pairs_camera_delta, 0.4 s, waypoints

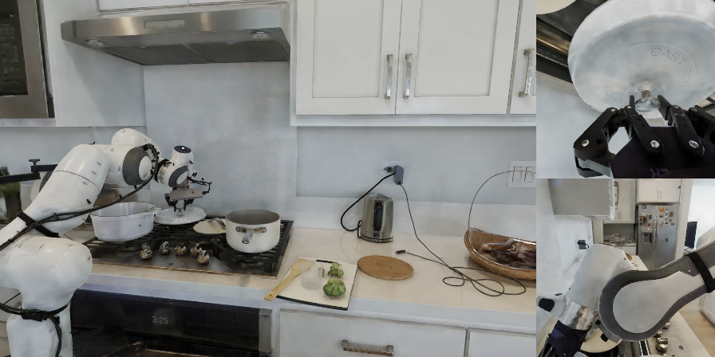R -416 141 1545, -21 77 61, -92 7 -40, 38. Camera 489, 0 -99 -16

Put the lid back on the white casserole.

position x=+0 y=-28 z=-6 rotation rx=-0.5 ry=+0.0 rz=+0.0 grip=-37
